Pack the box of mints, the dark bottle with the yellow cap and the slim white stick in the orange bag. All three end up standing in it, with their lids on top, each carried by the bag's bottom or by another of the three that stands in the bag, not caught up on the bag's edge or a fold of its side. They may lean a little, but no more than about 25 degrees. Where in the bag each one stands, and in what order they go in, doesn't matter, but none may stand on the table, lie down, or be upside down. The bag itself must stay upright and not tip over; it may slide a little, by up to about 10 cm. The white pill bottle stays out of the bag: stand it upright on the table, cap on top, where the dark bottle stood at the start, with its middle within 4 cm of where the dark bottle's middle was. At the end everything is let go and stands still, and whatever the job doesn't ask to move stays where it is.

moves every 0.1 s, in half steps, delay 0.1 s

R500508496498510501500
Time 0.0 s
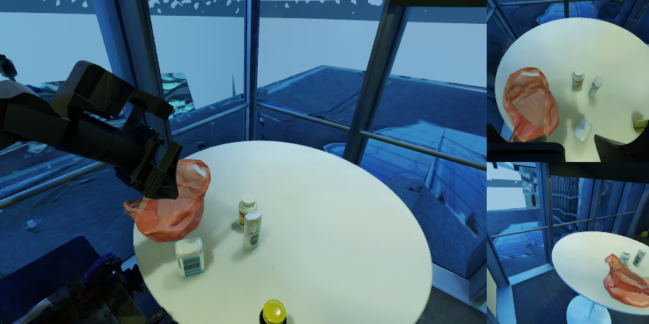C532 R464576346549567556576500434074

R499514489496520505500
R500522484494528506500
R500528482492530506500
R501546477491540509500
R500564470488548511500
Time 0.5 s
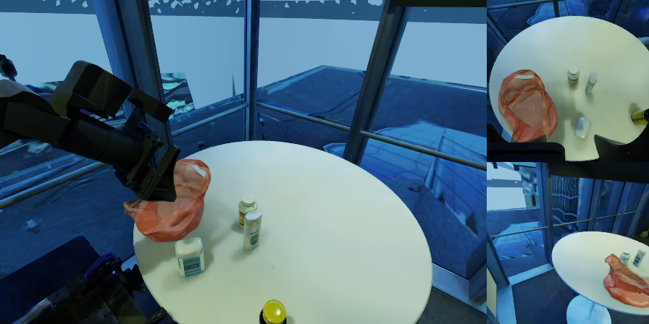C532 R464577345555567550566502425074

R500592466487552514500
R501612463486554516500
R502596470487542514500
R500588475488536511500
R500580479490530507500
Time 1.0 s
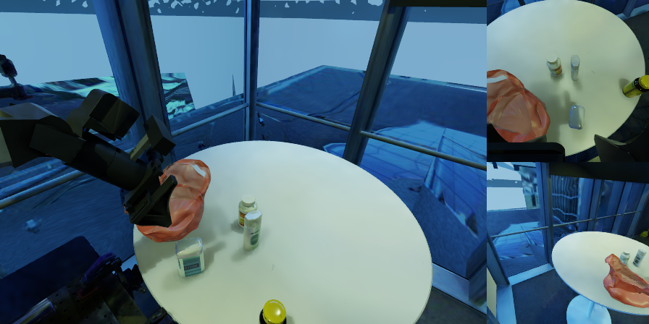C532 R464589340561573531543503410074

R498572483490522507500
R497572481490518507500
R496566484492514506500
R493566483490512507500
R493558483489508508500
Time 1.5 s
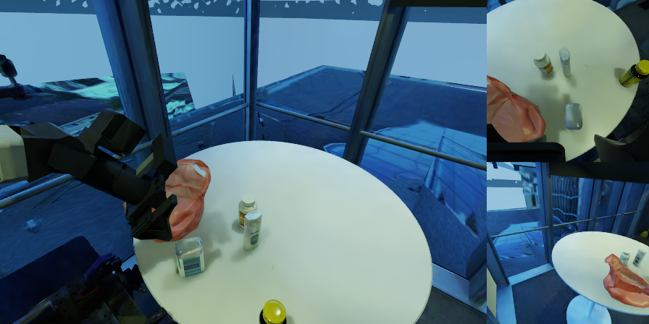C532 R465597339563574525533504406074

R495554487489506506500
R494550489491504505500
R493552488488502504500
R493552488489502506500
R493552488489500506500
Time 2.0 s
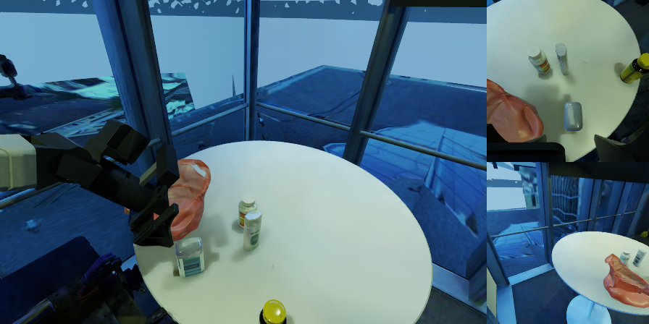C532 R465602340563574523530504405074

R493550488489500506500
R492546486488500507500
R492540484488502507500
R492536484489502506500
R492534484489500506500
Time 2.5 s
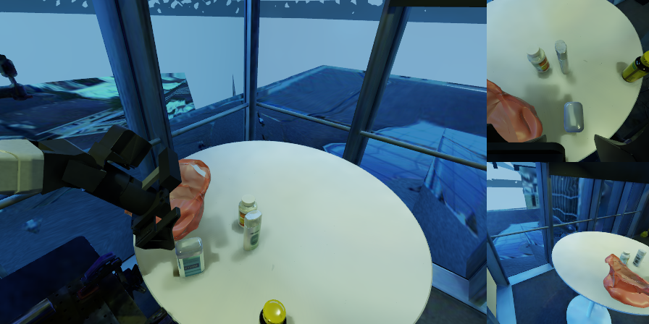C532 R465604340563574523530504405074

R492534484488500504500
R492534484488500504500
R493528488490500503500
R496516493
R499504498
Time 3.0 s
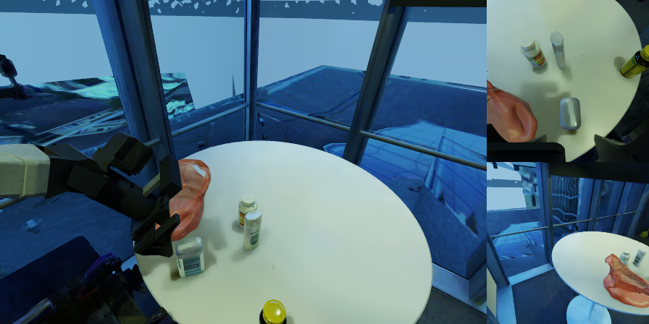C532 R464608338561577519530501404074

hold
hold
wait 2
R512506501501502502500
R524514498
R538528503
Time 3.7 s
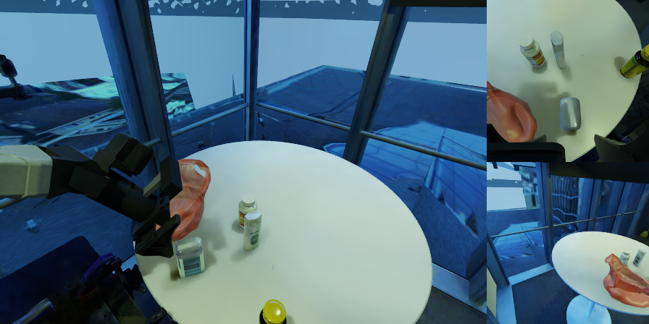C532 R465608339562576519529501404074

R542534502
R528532501498496505500
R514534501498494505500
R509532504500494504500
R506532503498494505500
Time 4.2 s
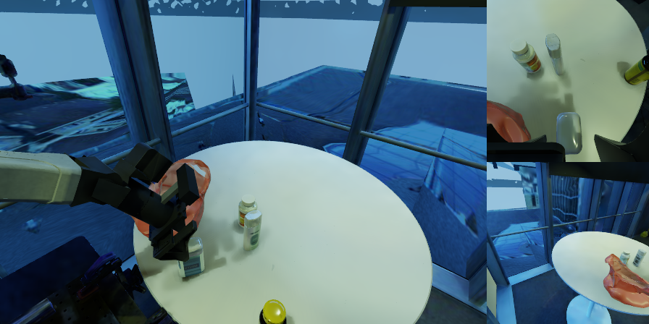C532 R472614341563575520529501404074

R504530500498496505500
R505524502
R504520500
R504520500
R504520500
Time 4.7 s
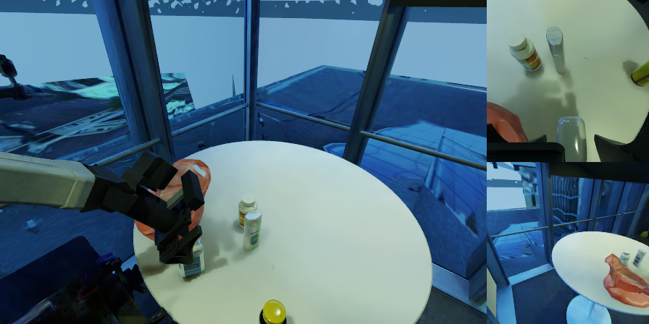C532 R473619341562576520530500405074

R504520500500496504500
R502514499
R500508496
R501504497
R501504497
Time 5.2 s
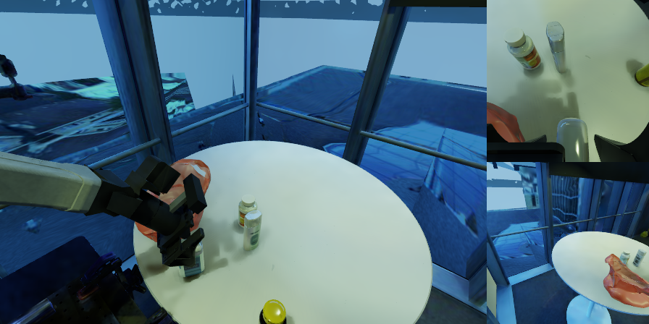C532 R474621342562576520532499405074

R501504497
R501504497
hold
hold
hold
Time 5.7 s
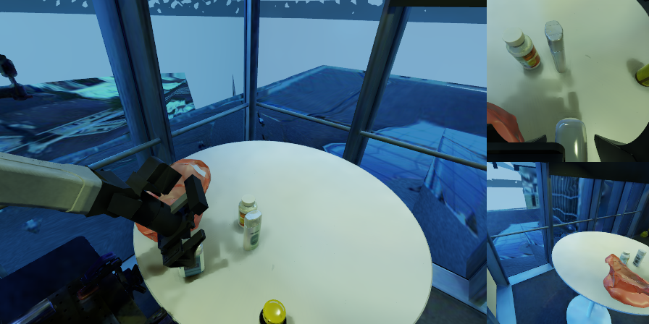C532 R474621341560577521532500405074

hold
hold
hold
R500500500500502500460
R500500500500502500460
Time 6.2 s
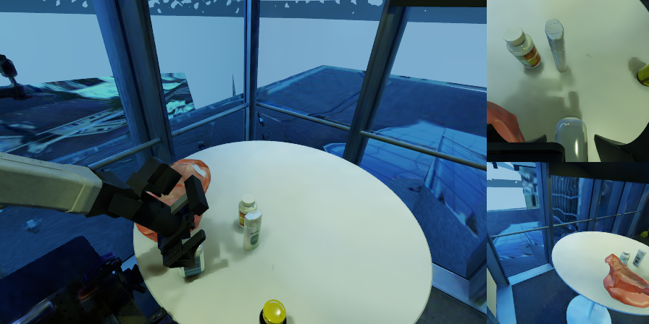C532 R474622341560577521532501405059

R500500500500502500460
R500498500500502500462
R500498500500502500463
R502498499500502500463
R502498499500502500463
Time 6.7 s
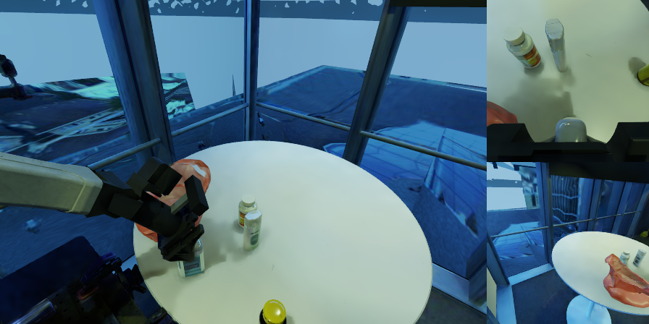C532 R474622342560577521532501405038

R506470506504500495490
R512442514510500490490
R512412518512498489490
R514382526517496484490
R509346547519484481490
R498330556520472482490
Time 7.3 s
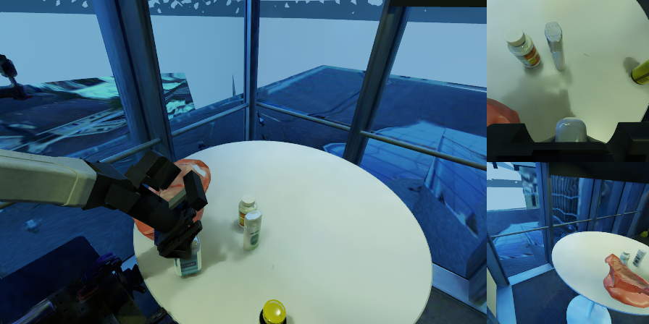C532 R473613341559578520532500405038

R485350565515458485490
R474376570511448487490
R468418572505442493490
R467444570501440497490
R467452570503440496490
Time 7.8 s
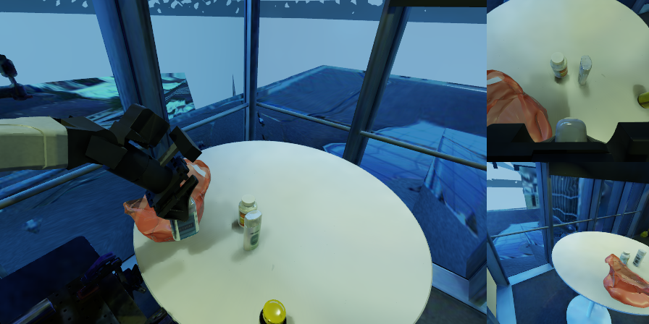C532 R469596351553576537556501417038

R466456572503438496490
R462456573503436494490
R463454574505436493490
R460458574508436494490
R462462573508436494490
